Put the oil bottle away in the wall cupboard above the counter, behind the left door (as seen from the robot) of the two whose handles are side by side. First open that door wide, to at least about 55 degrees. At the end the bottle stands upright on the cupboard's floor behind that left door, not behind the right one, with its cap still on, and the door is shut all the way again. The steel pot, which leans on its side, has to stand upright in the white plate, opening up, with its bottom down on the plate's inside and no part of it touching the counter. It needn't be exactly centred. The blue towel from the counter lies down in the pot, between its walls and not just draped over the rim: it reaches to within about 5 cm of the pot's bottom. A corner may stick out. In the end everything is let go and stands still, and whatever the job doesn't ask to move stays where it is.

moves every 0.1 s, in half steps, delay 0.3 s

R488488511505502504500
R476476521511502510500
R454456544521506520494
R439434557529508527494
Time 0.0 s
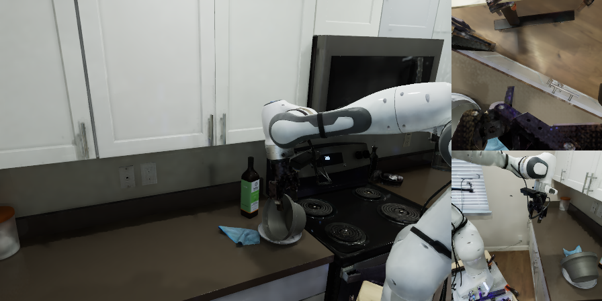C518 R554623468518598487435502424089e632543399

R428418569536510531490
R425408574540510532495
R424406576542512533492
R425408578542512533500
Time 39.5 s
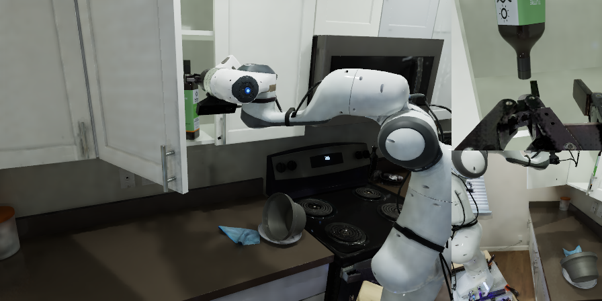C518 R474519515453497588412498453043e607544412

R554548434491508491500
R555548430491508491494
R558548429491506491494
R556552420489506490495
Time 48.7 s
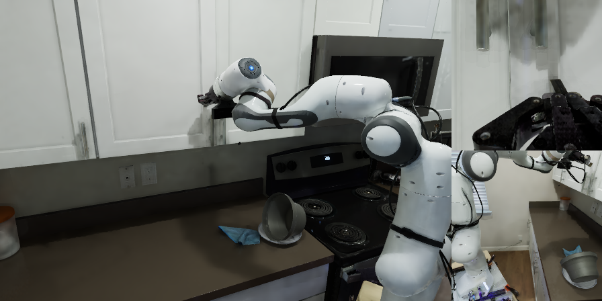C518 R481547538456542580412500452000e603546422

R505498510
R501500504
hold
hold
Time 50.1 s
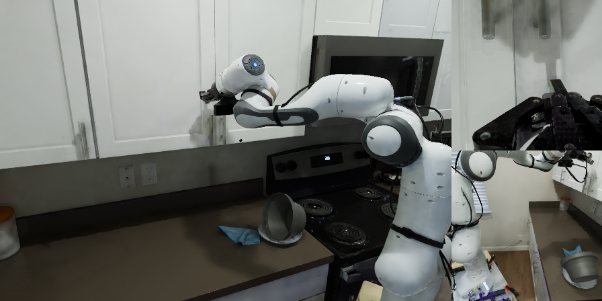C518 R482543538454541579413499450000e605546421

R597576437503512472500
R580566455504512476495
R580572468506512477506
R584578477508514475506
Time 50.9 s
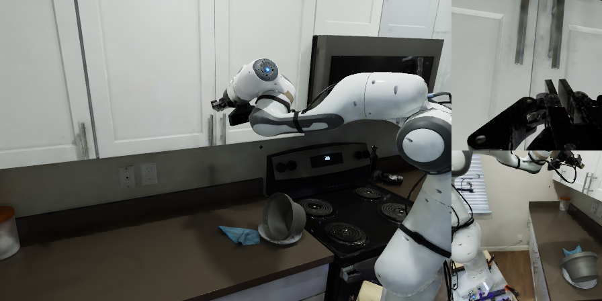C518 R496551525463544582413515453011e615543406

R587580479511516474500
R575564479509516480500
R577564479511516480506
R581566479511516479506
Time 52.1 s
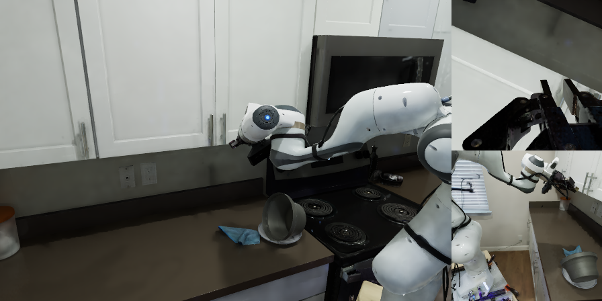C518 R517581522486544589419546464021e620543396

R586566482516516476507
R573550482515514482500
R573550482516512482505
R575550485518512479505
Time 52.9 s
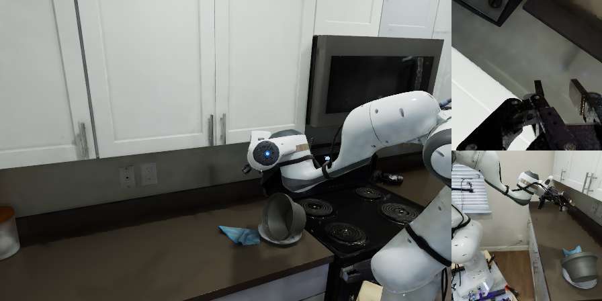C518 R531601520502539592429565473035e620544392

R578558494520512479500
R563544494516510484500
R559550499515508486500
R559552505516508484500
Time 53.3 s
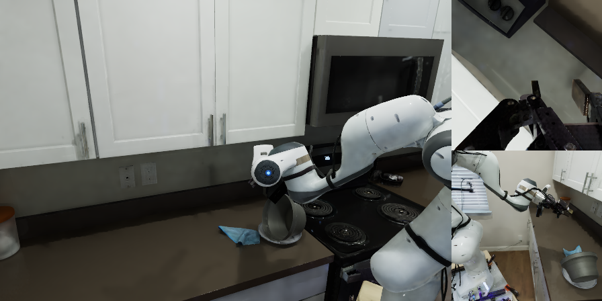C518 R539611519509535593435573479040e619544391

R566564511516508482500
R554550510515506488500
R551552517514504490505
R549552523513504492505
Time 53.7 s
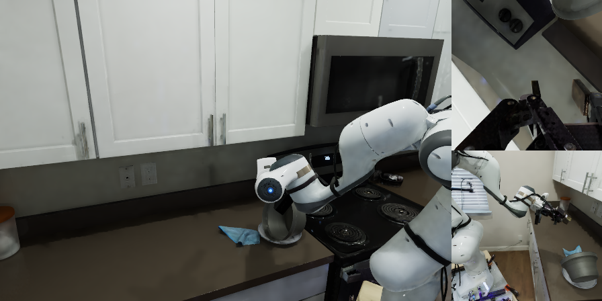C518 R546620519515531594441579483040e618544392

R555562531513504492500
R543548523512504496500
R537546527511502497500
R530538529511500499500
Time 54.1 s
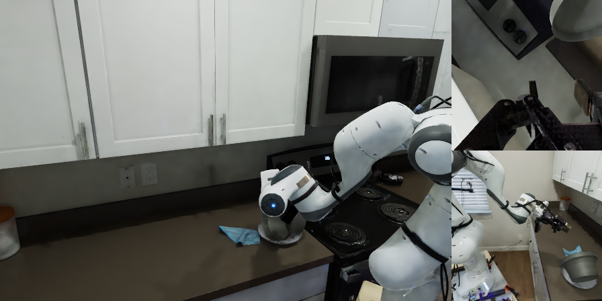C518 R553629522519528594446583486045e615543397

R528532530510498501500
R526530530510500501500
R523522527510500501500
R517512518509500503500
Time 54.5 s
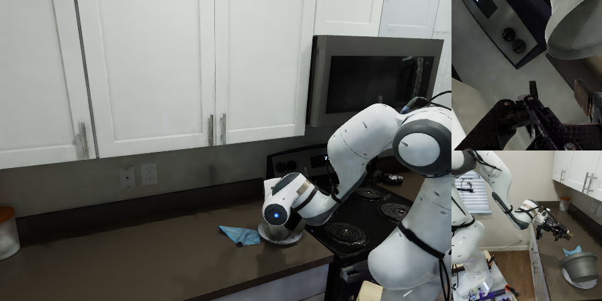C518 R558638526521527594448584488045e612543405

R513506517509498503500
R511500518509498503500
R511498518509498503500
R511500518509498503500
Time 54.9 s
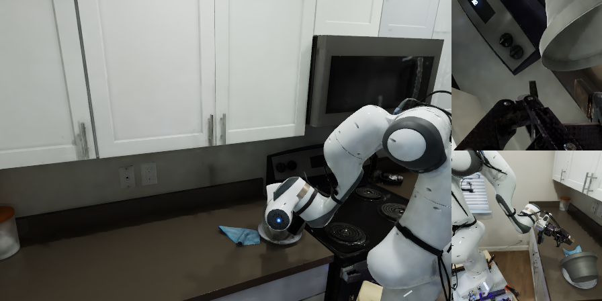C518 R560643529521527594448585488045e610543410

R511502518509498503500
R510502520509498503500
R509500518509500503500
R506494515509500503500
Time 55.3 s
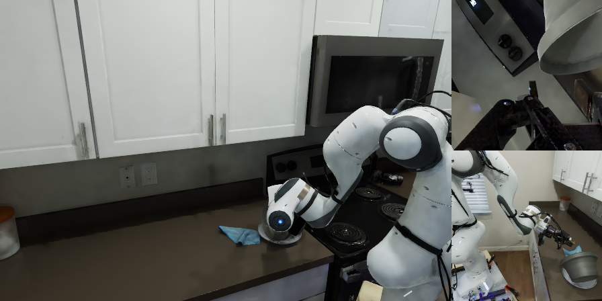C518 R562645530521526594448585488045e610544412

R503490511509498503500
R501488509509498503500
R503486509509498503500
R504486508509498503500
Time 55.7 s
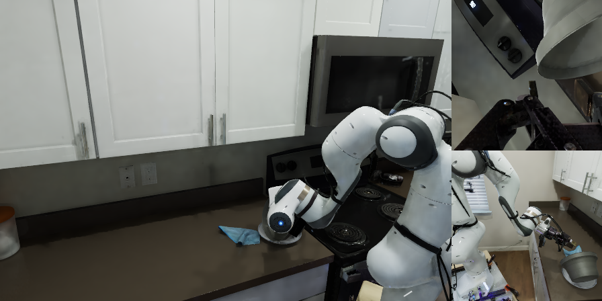C518 R563647531521526594448585488045e609544414

R504490506508498503500
R504494501
R503498499
R503500497
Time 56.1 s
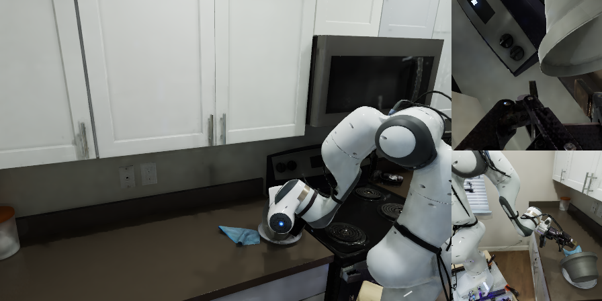C518 R562646532520524595447584490045e609544415

R504502495
R504502495
R503500497
hold
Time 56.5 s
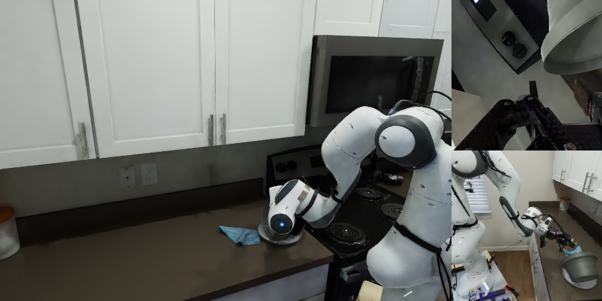C518 R562645533520523595446584491045e609544415

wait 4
R508504520
R518510540501500498500
R529518565
R532528576499502497500
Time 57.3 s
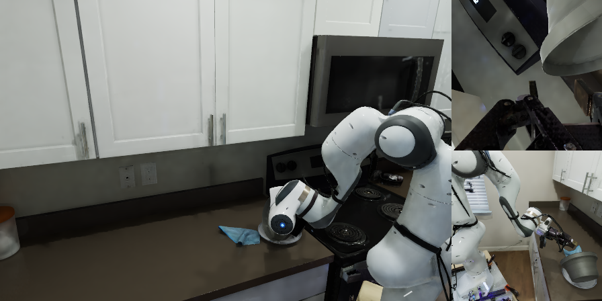C518 R563646533520523595447584491045e609544415

R520528568
R509530560
R505528554
R499520542
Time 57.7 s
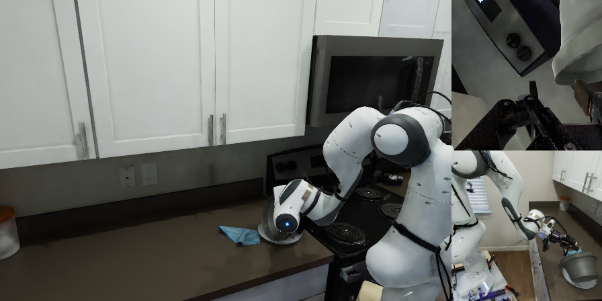C518 R568646539520520596449585493045e609544418

R496516530497500501460
R491512520497500501460
R491510514497500501460
R491508514497500501467
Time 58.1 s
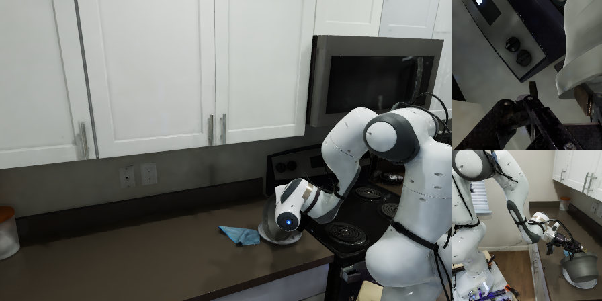C518 R571649545521521596449586492044e609546424

R491508514497500501476
R492506512497500501485
R494504511499500502494
R496504505497500501494
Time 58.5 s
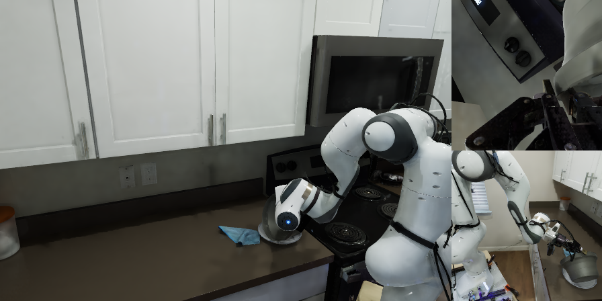C518 R571649546520521596449586492011e609546425

R499504502497500501494
R500504500
R501504498
R501504498
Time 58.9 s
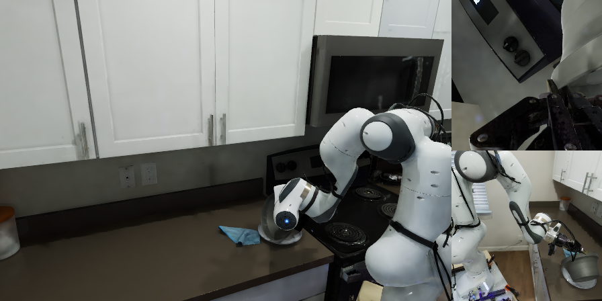C518 R570649547520521596448585492006e609546427

R501504498
R501490498
R501474498
R499460496
R502450494
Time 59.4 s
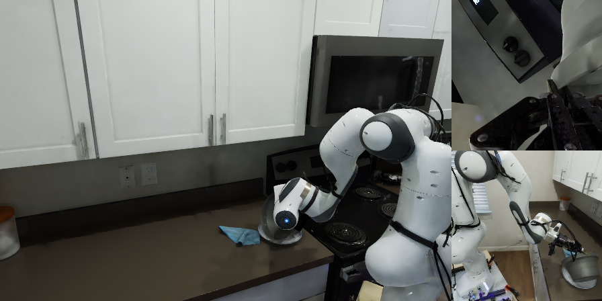C518 R570649548520521596448585492006e609546427

R504450493
R507450492505502497494
R507454492506502496494
R507460492506504496494
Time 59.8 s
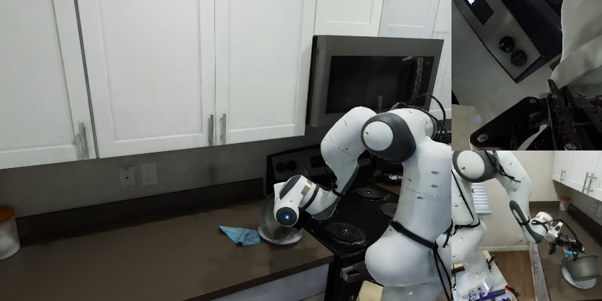C518 R569649548519524595447584489006e609546426

R507464492505504497494
R507464492505504497494
R505466491505502497494
R503474492
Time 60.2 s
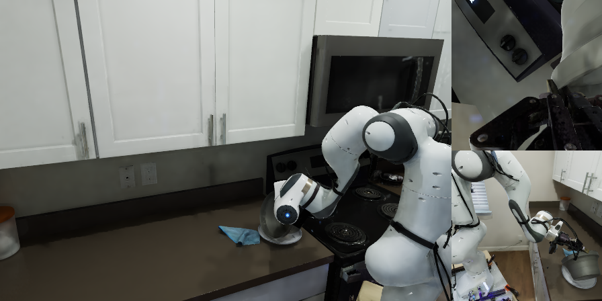C518 R569647548519524595447584489006e610546424

R501486490
R501498490
R501504492
R501506496
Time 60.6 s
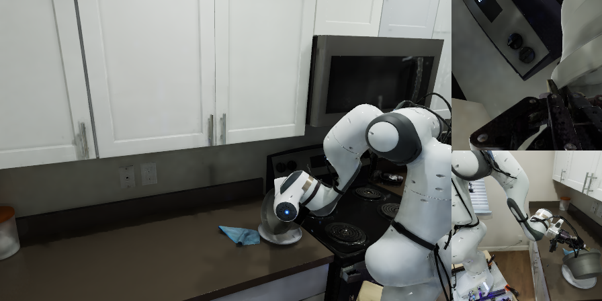C518 R570643548520522595448585491006e610545422

hold
hold
hold
hold
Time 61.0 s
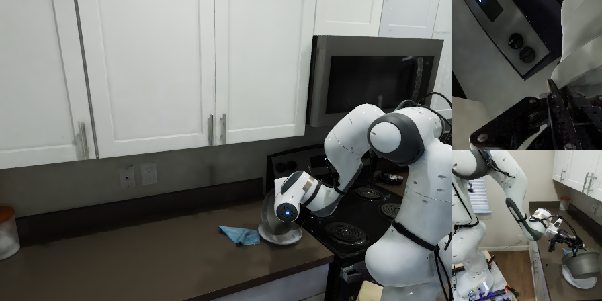C518 R570643547520522595448585491006e610545421

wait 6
R504498501498504506494
R506498500496508513494
R516496497490516524494
R519494494487520534494
R522496492484524541494
R526500492485524546494
R528506491486526548494
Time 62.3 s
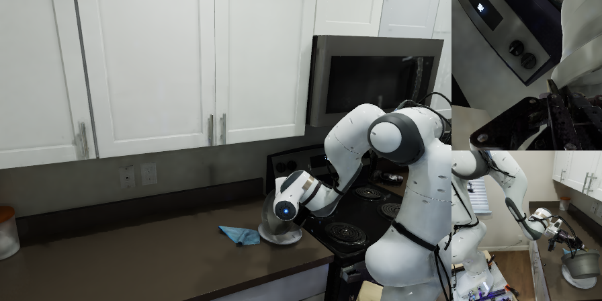C518 R572643546524526594443582493006e610545420

R530510491486526548494
R530516491488526549494
R528520492490526549494
R528524491491526552494
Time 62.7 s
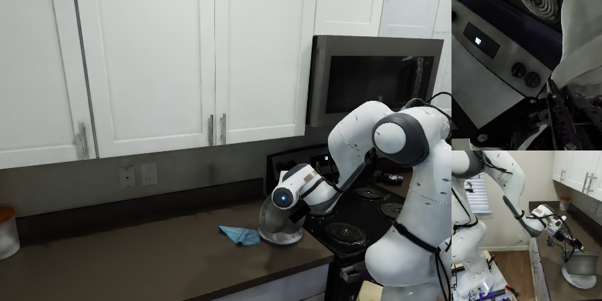C518 R576644545530537588426567497006e612544417

R528528491493526552494
R529534489496526551494
R530540487497526552494
R531546483497526552494
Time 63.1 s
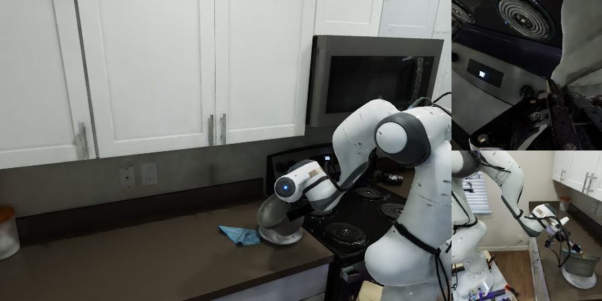C518 R580647543533549581413548506006e613544416

R530552480499526552494
R527556482501526549494
R522558484501524547494
R516562489504522544494
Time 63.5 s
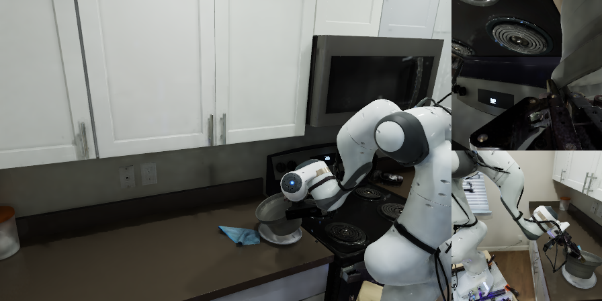C518 R585652542530557576405526519006e614543416

R513562492503520541494
R508550496502514532494
R503546497501510528494
R501542498501508523494
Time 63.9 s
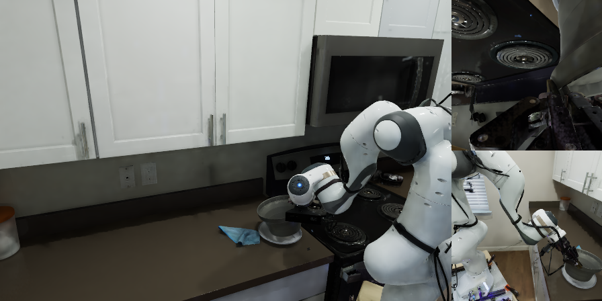C518 R589659540528561574405504532006e615544418

R498538499501506522494
R498536499500504519494
R498534499499502515494
R498532499498500512494
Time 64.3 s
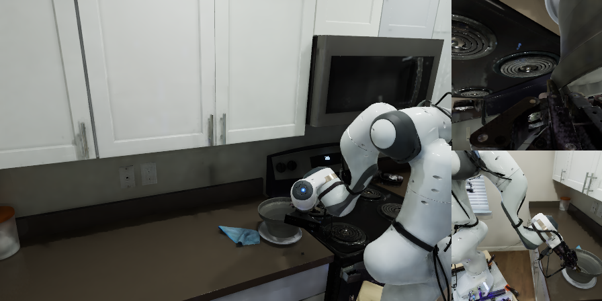C518 R590665539526562574408493539006e615544421

R497532501497500509494
R497530501497500509494
R497524503497500508494
R496518505497498508494
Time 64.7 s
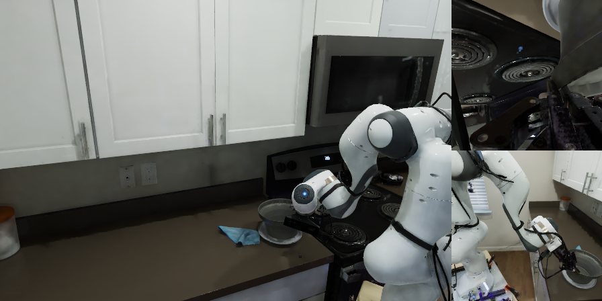C518 R591668539525563574410488541006e615545424

R496512505498498506494
R496510507498498506494
R496508507498498506494
R496508507498498506494
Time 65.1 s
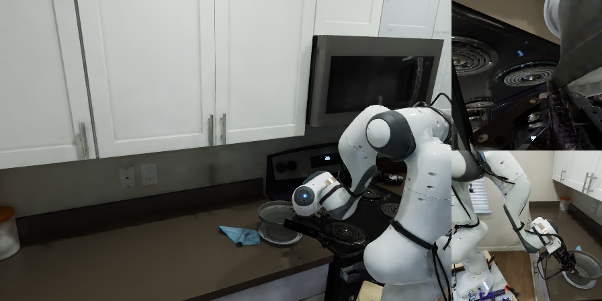C518 R591670538525564573410487542006e615545425

R496508507498498506494
R496508505
R497506503
R497506501
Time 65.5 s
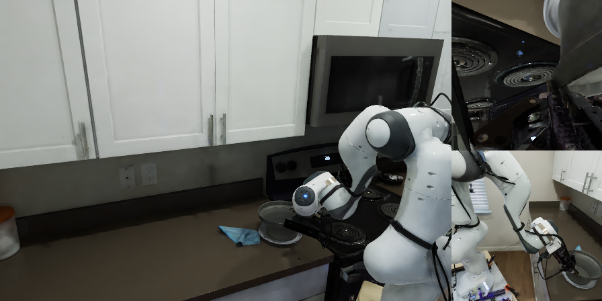C518 R591671539524564573410486542006e615545425

R500504500
R501504498
R501504496
R501504496
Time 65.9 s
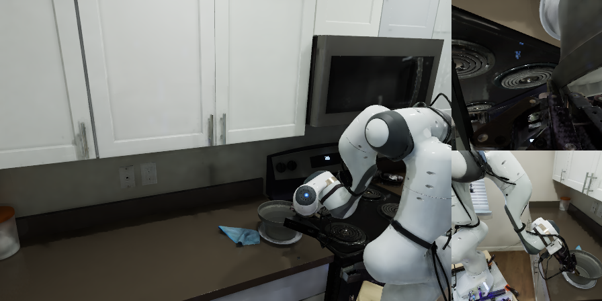C518 R590671539523564573410485541006e615545426

R501504496
R501504496
R501504496
R501504496
R501504496
R501504496500500500526
R501504496500500500526
R501504496500500500526
R501500498501500498522
R501496498501500498514
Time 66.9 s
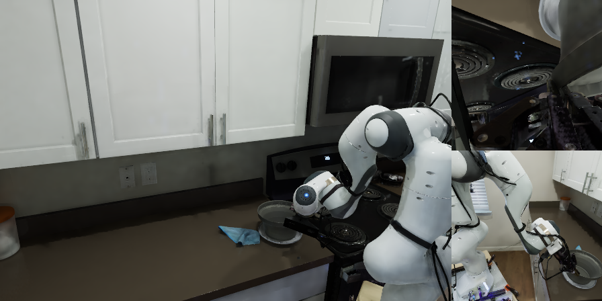C518 R590671540523564573410485541008e615545427

R500494500501500498505
R500494500
R500494500
R500494500
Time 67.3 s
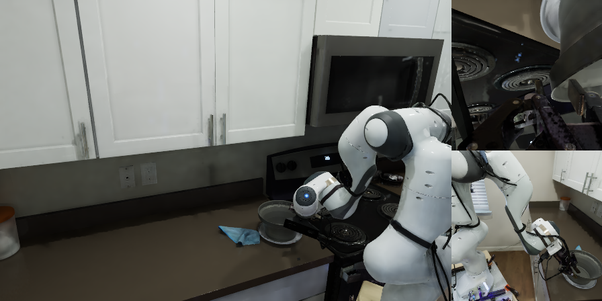C518 R590672539523565573410485541032e615546427

R500494500
R500494500
R501496498
R501496498
R499474496
R499454491
R483422482498500499500
R468402470496498501500
R440422465493494502508
R424450462489492501508
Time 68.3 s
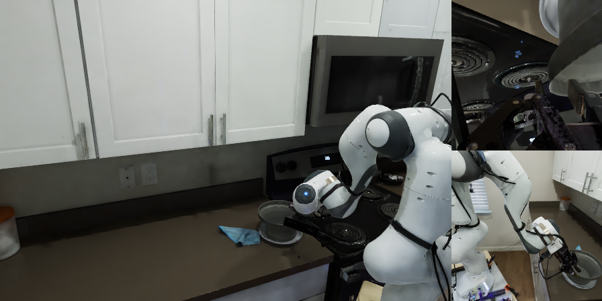C518 R590669540524565573410486542032e615545424

R415482463487492502506
R411506468483492501507
R411516477482492498507
R410514487482494498505
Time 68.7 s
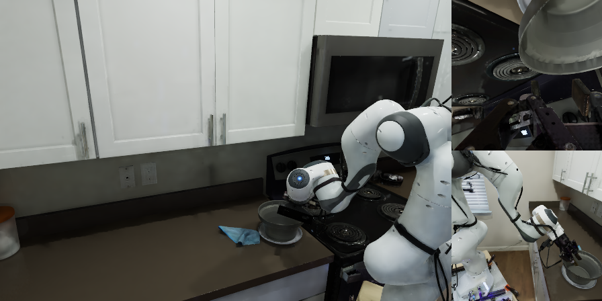C518 R581656537522567571409487540040e615543415

R405514494484494497506
R402518497482494496506
R401522499482496496506
R401524499482496498506
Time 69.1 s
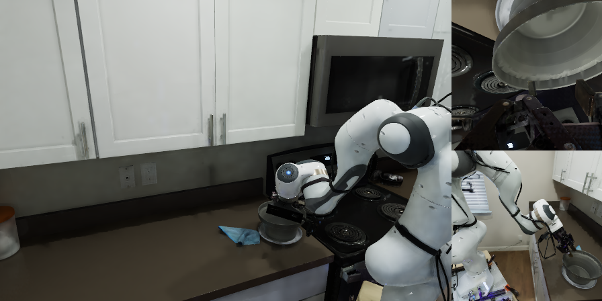C518 R567656531518573567407489536047e614543414

R399524500482496498507
R399524500480496497506
R399524500480496496507
R396524501480496496506
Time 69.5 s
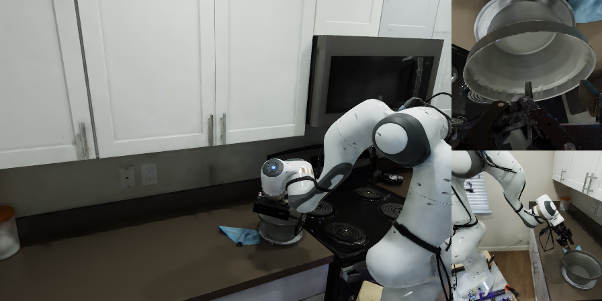C518 R553657529515577562406492533057e611544418

R396526501480496497505
R396532501480496497506
R398540504480496497506
R401544505480496497500
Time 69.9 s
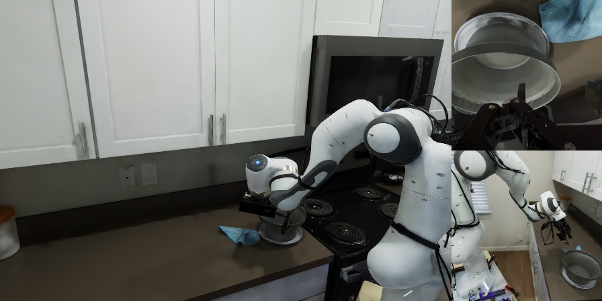C518 R538658527513582556405495530067e607546424

R428540508484498497500
R451552515488500498500
R470560521491502497500
R480564523492502497500
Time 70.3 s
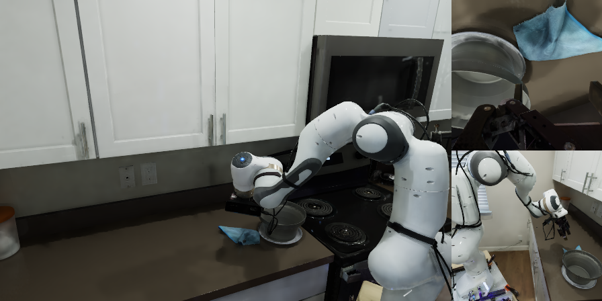C518 R524660525511586550403497526073e602549431

R482560523495502496500
R484550524
R487542525
R492536525
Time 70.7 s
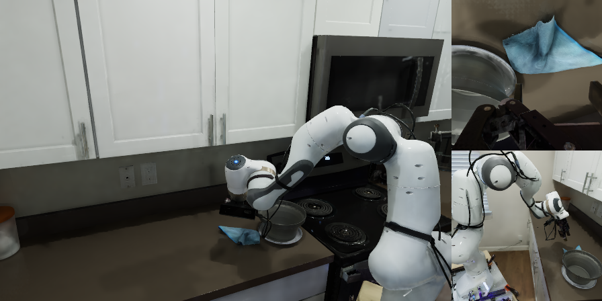C518 R520667526511588546403499525073e599552437

R494534523
R495532521
R496532520
R496532520
